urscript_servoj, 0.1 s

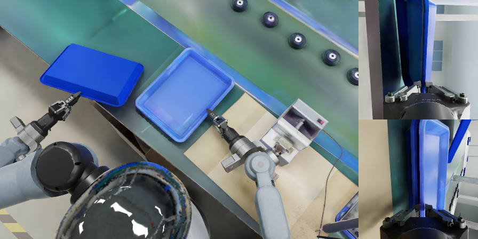R joints -38 56 -22 99 -62 27 -14, 429 111 44, 29 87 -40, 1 41 91, 9. L joints 137 -56 -56 -92 -124 23 63, 163 510 92, 100 -6 -2, 2 0 100, 9. Camera 80 -36 1093, 23 19 -95, 64 -77 0
servoj([-0.6648, 0.9726, -0.3860, 1.7277, -1.0874, 0.4716, -0.2488]) # right
rq_move(232) # right
servoj([2.3953, -0.9851, -0.9774, -1.5977, -2.1563, 0.3931, 1.0927]) # left
rq_move(233) # left

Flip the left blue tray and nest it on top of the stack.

servoj([-0.6512, 0.9641, -0.4064, 1.7260, -1.0772, 0.4586, -0.2411]) # right
rq_move(255) # right
servoj([2.4490, -0.9936, -1.0223, -1.6531, -2.1757, 0.3983, 1.0913]) # left
rq_move(255) # left
